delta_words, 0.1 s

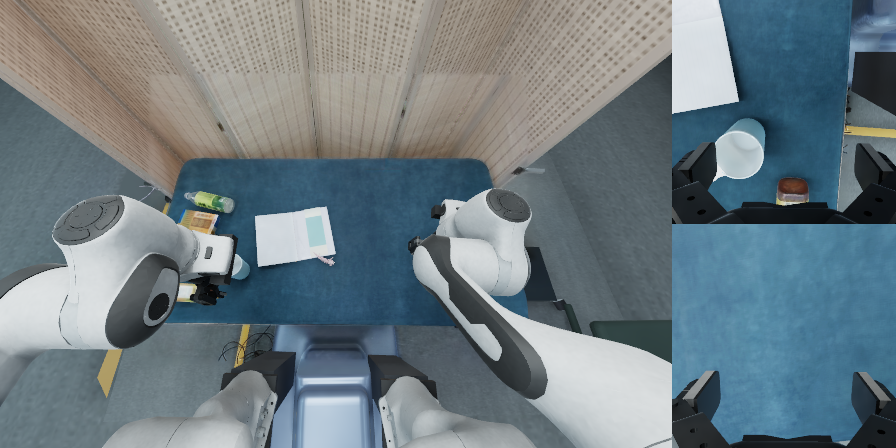R 268 659 173, -3 100 1, 99 3 -16, 80. L -271 559 96, 1 100 -2, 0 -2 -100, 85. Camera 870, 0 93 38, 100 0 0

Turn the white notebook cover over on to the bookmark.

R right 10 up 5 near 2 tipnear 1 ccw 1 tipright 1 close 1
